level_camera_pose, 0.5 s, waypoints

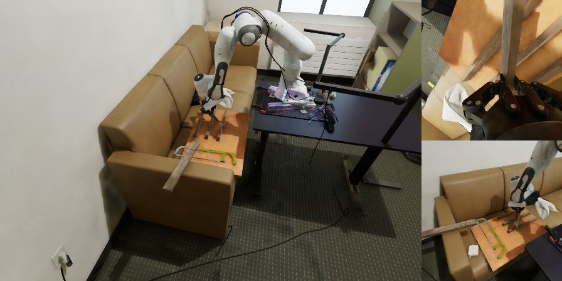R 3 1034 1410, 23 96 18, -84 28 -47, 23. Camera 1197, 0 68 73, 100 0 0
R501759602523596518416528453023

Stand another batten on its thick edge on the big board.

R495757605498600503401499484000
